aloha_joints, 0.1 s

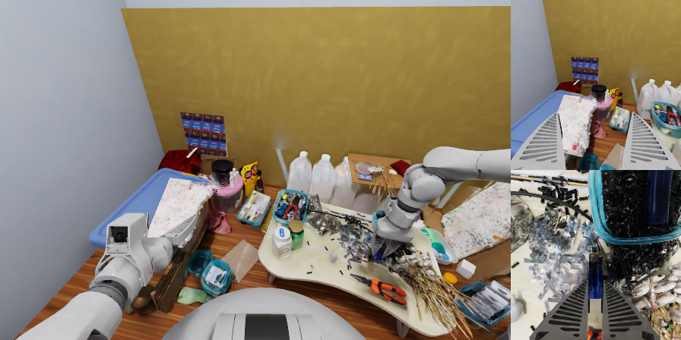R joints 38 -55 -126 -64 140 -52 -27, 474 -423 31, 0 0 -100, -26 -96 0, 21. L joints 107 -1 -6 -165 -4 39 -2, 406 250 286, 94 1 -35, 1 -100 0, 118. Base. Camera 39 23 713, 81 1 -59, 1 -100 0
[1.863, -0.014, -0.097, -2.883, -0.063, 0.679, -0.042, 0.99, 0.667, -0.966, -2.193, -1.123, 2.439, -0.906, -0.466, 0.18, 0.000, 0.000, 0.000]

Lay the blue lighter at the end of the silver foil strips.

[1.863, -0.014, -0.097, -2.883, -0.063, 0.679, -0.042, 0.99, 0.700, -0.997, -2.193, -1.205, 2.487, -0.885, -0.545, 0.12, 0.000, 0.000, 0.000]
